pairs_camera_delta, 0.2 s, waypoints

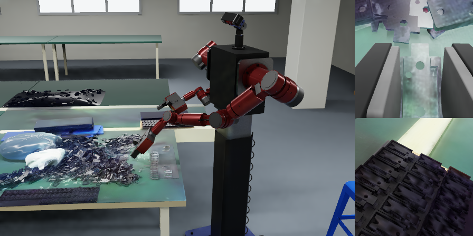R -97 -42 2332, -85 50 -17, -46 -55 69, 78. L -222 187 1903, -64 71 29, 5 -34 94, 17. Camera 855, 0 -94 -34

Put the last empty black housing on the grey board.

L: position x=+4 y=-13 z=-3 rotation rx=+0.1 ry=+0.0 rz=+0.1 grip=-2
